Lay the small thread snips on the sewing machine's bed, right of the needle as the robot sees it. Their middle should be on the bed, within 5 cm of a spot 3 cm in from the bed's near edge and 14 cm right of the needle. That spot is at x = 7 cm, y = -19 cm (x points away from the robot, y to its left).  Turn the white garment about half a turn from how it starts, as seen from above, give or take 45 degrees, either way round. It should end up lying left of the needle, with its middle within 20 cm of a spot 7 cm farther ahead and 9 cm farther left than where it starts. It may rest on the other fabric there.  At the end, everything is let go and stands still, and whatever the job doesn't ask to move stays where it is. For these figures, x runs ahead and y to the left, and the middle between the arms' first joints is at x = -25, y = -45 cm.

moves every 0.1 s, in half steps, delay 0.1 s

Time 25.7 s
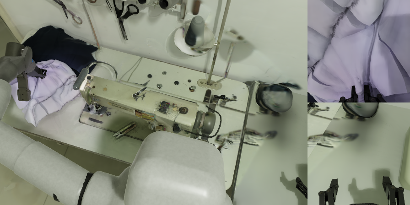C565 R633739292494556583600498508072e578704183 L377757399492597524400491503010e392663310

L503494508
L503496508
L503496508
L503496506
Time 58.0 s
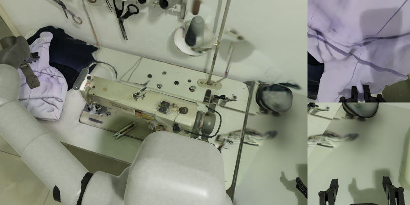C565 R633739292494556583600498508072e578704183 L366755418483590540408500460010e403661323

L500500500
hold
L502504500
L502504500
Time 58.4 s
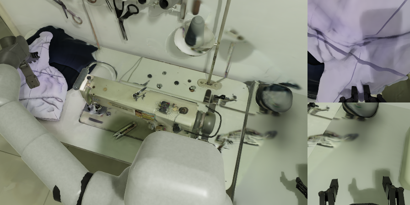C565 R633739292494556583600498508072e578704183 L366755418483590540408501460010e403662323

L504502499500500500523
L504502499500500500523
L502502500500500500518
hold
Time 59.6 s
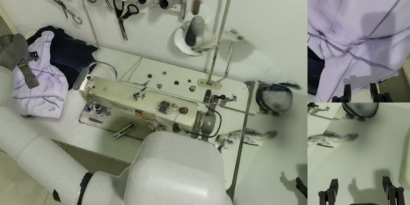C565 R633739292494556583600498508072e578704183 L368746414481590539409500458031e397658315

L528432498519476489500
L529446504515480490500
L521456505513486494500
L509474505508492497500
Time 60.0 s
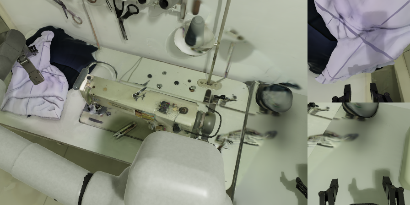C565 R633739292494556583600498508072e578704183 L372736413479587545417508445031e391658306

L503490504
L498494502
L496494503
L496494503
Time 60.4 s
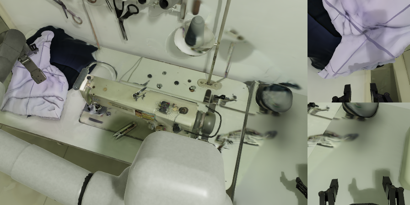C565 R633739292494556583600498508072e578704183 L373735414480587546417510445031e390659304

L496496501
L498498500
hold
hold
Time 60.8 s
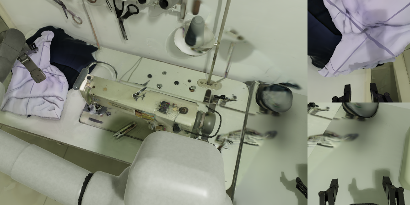C565 R633739292494556583600498508072e578704183 L373735414480587546417510445031e390659304

L502502500503488494500
L506502501506478487500
L512504502507466481494
L514506500509456477494
L516504502509454477492
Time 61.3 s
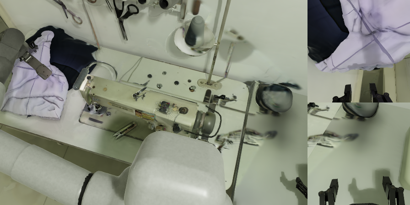C565 R633739292494556583600498508072e578704183 L374735414480586546437525427027e390660304

L518504501511454474495
L518506501511456476493
L518508501509456477495
L518510501509454475493
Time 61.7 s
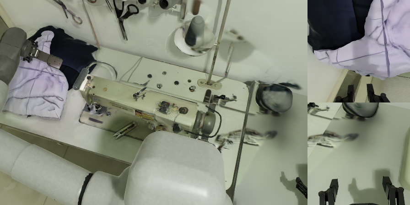C565 R633739292494556583600498508072e578704183 L377736415480586546472540413019e390660305

L519508505511454474495
L519510507513456474500
L521514509512458472500
L522516511512458472500
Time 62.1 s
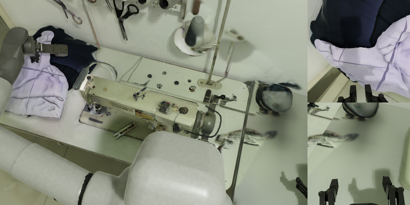C565 R633739292494556583600498508072e578704183 L381737416482586548513550414014e391660307

L520516511513456474500
L518518512510456472500
L520520511510458472500
L518518512513458474500
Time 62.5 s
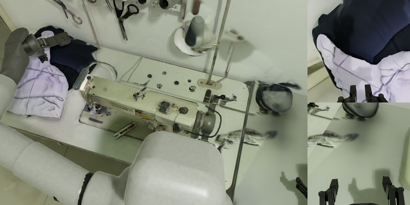C565 R633739292494556583600498508072e578704183 L385740419484585550551551430014e392660309

L520520511512458472500
L522522511512458472500
L518524514512458472500
L520532515512458470500
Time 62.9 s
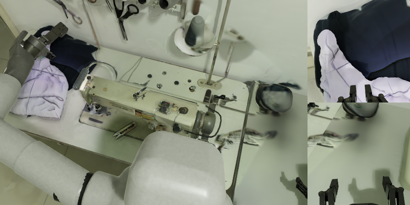C565 R633739292494556583600498508072e578704183 L389744422486583555580542457014e394662311

L519536518512460468500
L519542520512462468500
L517544520512460468500e518502526
L519546520512460468500e520500527
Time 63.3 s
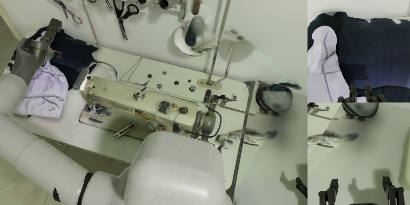C565 R633739292494556583600498508072e578704183 L393751427490580559597520489014e396665315

L515542520514462470500
L512538516511470476500
L509534509505478481500
L509518505503488490500
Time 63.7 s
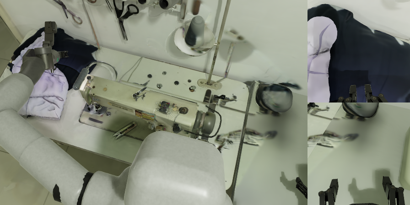C565 R633739292494556583600498508072e578704183 L396758431491577564599501513014e399666319

L502508500e507492509
L504502501e507488507
hold
hold
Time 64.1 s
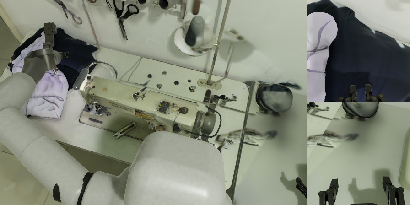C565 R633739292494556583600498508072e578704183 L396759431490577563599500515014e400666320

hold
hold
hold
hold
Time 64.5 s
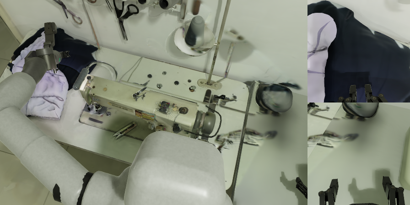C565 R633739292494556583600498508072e578704183 L396759431490577563599500515014e400666320

hold
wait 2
L500502500
L500504500
L500508500
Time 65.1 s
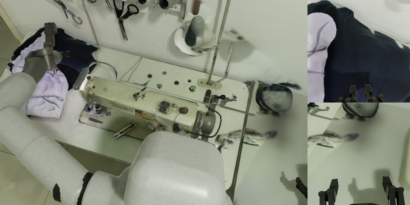C565 R633739292494556583600498508072e578704183 L396759431491577564599500515014e400666321

L500510498
L499510496e512484512
L499510496e514482514
L496502501
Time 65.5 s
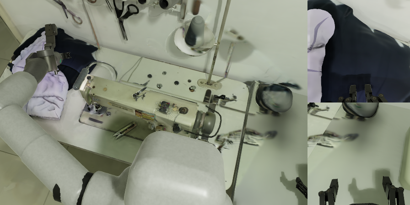C565 R633739292494556583600498508072e578704183 L397761431491577563599500515014e401665322

L498504500
L500506500
L500510498
L500510498
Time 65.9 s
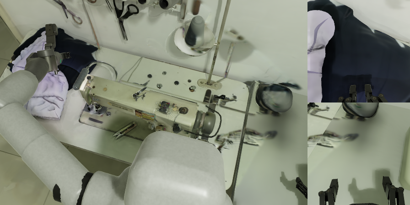C565 R633739292494556583600498508072e578704183 L397761431491577564599500515014e402664323

L498508498
L500510498
L500510498e509494509
L500510498e509494509
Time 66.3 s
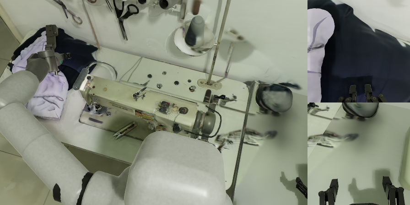C565 R633739292494556583600498508072e578704183 L397763431491577563599499515014e403664324

L498504500
L498506500
L500508498
L499510496
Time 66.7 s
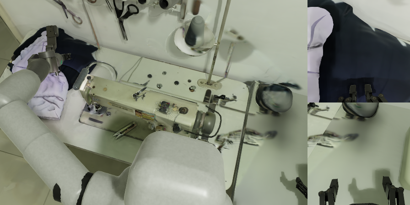C565 R633739292494556583600498508072e578704183 L396764431490577564599500515014e404664325

L500510498
L500510498
L500508498
L500508498
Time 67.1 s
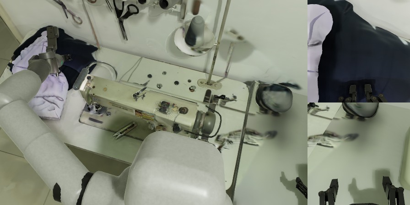C565 R633739292494556583600498508072e578704183 L396765431490577563599500515014e405665325

L500508498
L500508498
L502508500
L502510500
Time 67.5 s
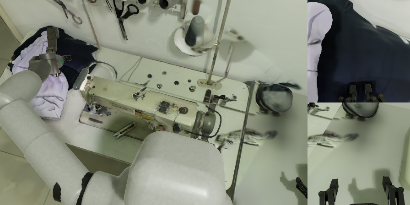C565 R633739292494556583600498508072e578704183 L396766431490577563599500515014e405665326

L500510498
L500510498
L500500500
L500500500500500500500
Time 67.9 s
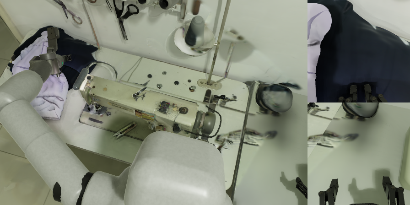C565 R633739292494556583600498508072e578704183 L396766432490576564599500515013e406666326

hold
hold
hold
hold
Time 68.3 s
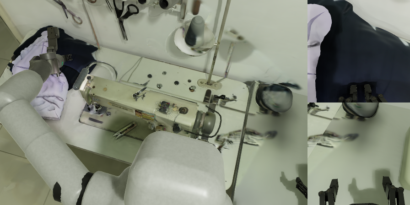C565 R633739292494556583600498508072e578704183 L397766432491576564599500515013e406666326

hold
L500506498
L498504498
L498504498
L500504498
L500510498
L500510498
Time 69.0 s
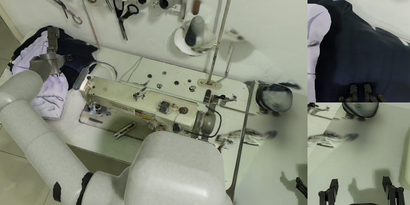C565 R633739292494556583600498508072e578704183 L396767432491576564599499515012e406666326

L499508496
L499506496
L499506490
L496506484
L495506478
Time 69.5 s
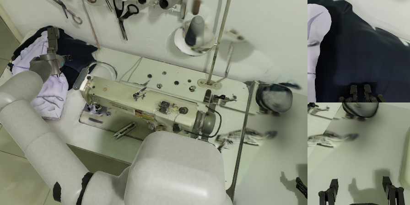C565 R633739292494556583600498508072e578704183 L397767431491576565599499515012e405666326

L491506479
L492504483
L492504485
L494504489
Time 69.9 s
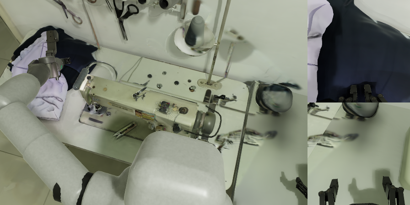C565 R633739292494556583600498508072e578704183 L396768428491576564599499515013e403665324

L494506489
L492506489
L492506487
L492506487
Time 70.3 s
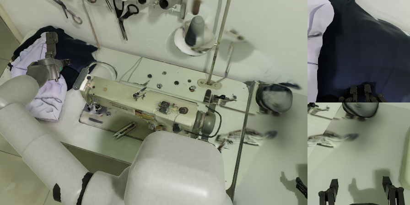C565 R633739292494556583600498508072e578704183 L395768427491576565599499515013e402665323

L492506487
L492506487
L492506487e502492502
L492506489e502492502
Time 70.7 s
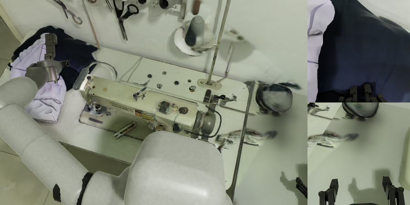C565 R633739292494556583600498508072e578704183 L394768425491576565599499515013e401665322

L494506489
L494508489
L494508487
L494508487
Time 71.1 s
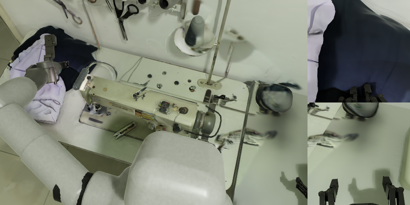C565 R633739292494556583600498508072e578704183 L394768424491576565599499515013e401664322

L492508487
L492508487
L492508487
L492508485
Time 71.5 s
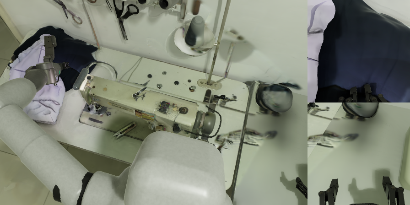C565 R633739292494556583600498508072e578704183 L394769423491576565599499515013e401664321

L492510485
L492508489
L493508491
L493510491
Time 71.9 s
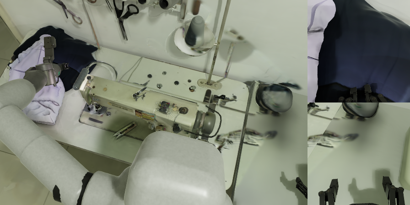C565 R633739292494556583600498508072e578704183 L394769423491575565599499515013e400664320

L493510491
L500500500500500500500
hold
L500500498
L500498498
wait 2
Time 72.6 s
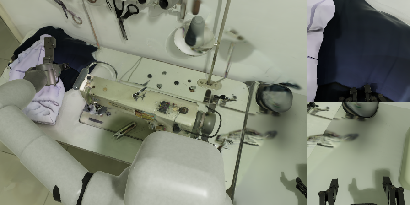C565 R633739292494556583600498508072e578704183 L394769423491576565599499515013e400664320

hold
hold
hold
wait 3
L505476507500500500495
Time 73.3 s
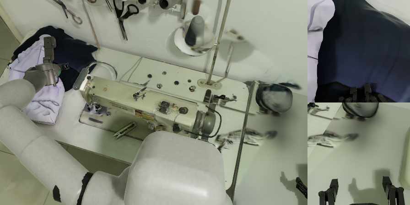C565 R633739292494556583600498508072e578704183 L394769423491576565599499515013e400663320

L508452517500500500495
L526444555512504500495
L540452583521508503500
L541474577519508503500
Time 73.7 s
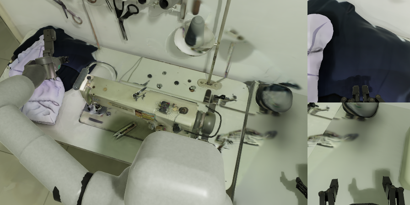C565 R633739292494556583600498508072e578704183 L398759432492571570599499512003e401662322

L533494562515506504500
L514504530508504503500
L507504509
hold
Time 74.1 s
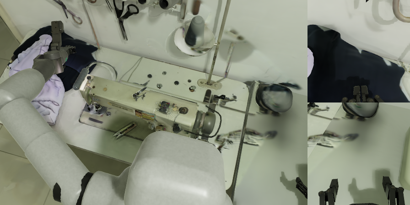C565 R633739292494556583600498508072e578704183 L402758440493566575600500509003e406664327

hold
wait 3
L502504500
L502506500
L502506500
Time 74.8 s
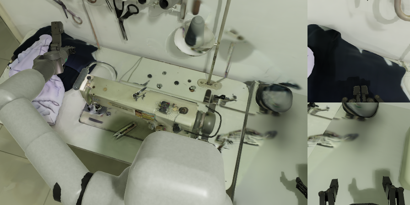C565 R633739292494556583600498508072e578704183 L402759440493565575600500509003e406664327

L502506502
L502506502
L502506500
L502506500
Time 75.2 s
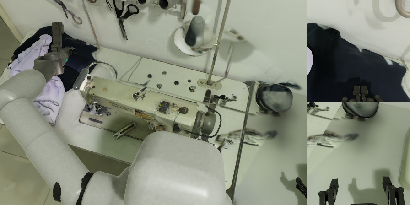C565 R633739292494556583600498508072e578704183 L402760440493565575600500509003e407665328

L502506500
L502506500
L502506500
L502506500
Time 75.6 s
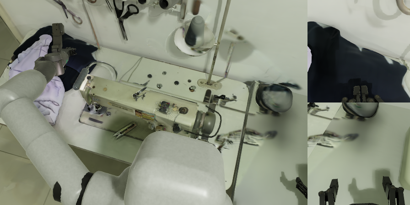C565 R633739292494556583600498508072e578704183 L402761440493565575600500509003e407666328

L500506502
L500506502
L502506500
L502506500
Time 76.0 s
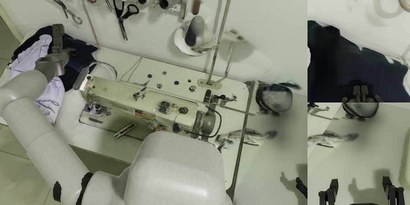C565 R633739292494556583600498508072e578704183 L402762440493565575600500509003e408666328

L502506500
L502506500
L502506500
L502506502
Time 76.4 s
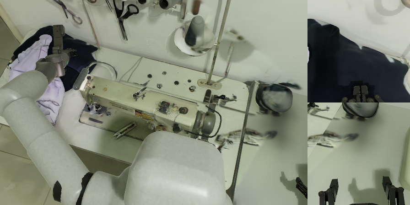C565 R633739292494556583600498508072e578704183 L402763440493565575600500509003e408667329

L502506502
L502506500498498498500
L502506500
L502506500
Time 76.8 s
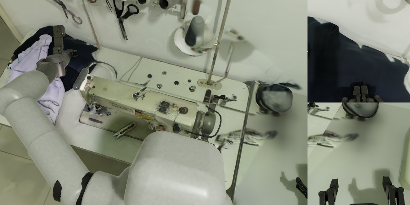C565 R633739292494556583600498508072e578704183 L402764440493566575600500510003e409668329

L500506500
L500506500
L502506500
L502508500
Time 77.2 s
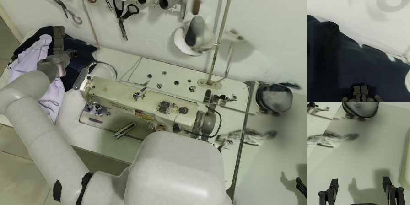C565 R633739292494556583600498508072e578704183 L402765440493566575599500510003e410668330

L500508500
L500508500
L500506500
L500506498
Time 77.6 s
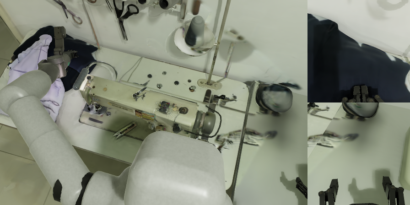C565 R633739292494556583600498508072e578704183 L402767440493566575599500510003e411668331

L500506498
L500508500
L502504498
hold
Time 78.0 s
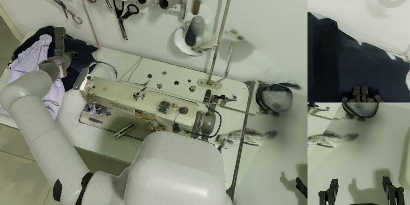C565 R633739292494556583600498508072e578704183 L402767440493566575599500510003e412668331

hold
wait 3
L500504500
hold
hold
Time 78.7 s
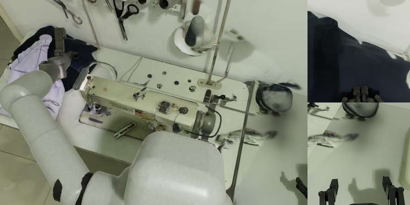C565 R633739292494556583600498508072e578704183 L402768439492566575599500510003e412668331

hold
L503506494
L501506494
L497504496
L495504497
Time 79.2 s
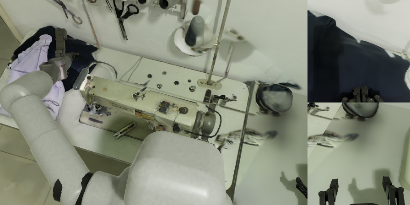C565 R633739292494556583600498508072e578704183 L403768439493566575600499510003e412668331

L495506497
L495508497
L495508497
L495510497
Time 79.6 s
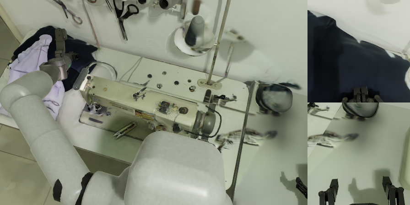C565 R633739292494556583600498508072e578704183 L403768439493566575600499510003e412668331

L495512497
L496512499
L496514499
L496516499
L498516498
L498518498
L495506491
L494506487
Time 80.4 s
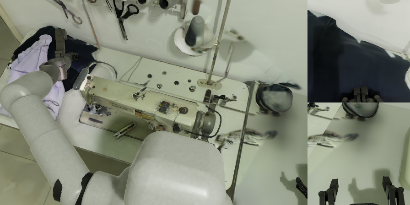C565 R633739292494556583600498508072e578704183 L403768439493565575600499510002e412668331

L492508485
L490510487
L488510486
L488510484
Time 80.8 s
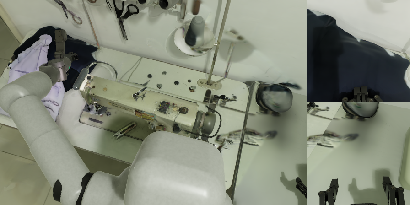C565 R633739292494556583600498508072e578704183 L403768438493565576600499510002e411668331

L488512484
L488512484
L488512484
L485514482
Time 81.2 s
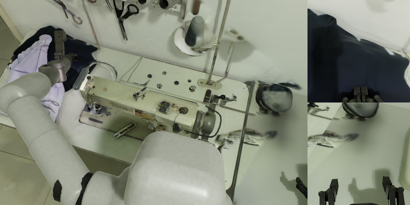C565 R633739292494556583600498508072e578704183 L403768437494565576600499509002e410668330

L485514482e486506488
L485514480e484506488
L485516480
L487516480
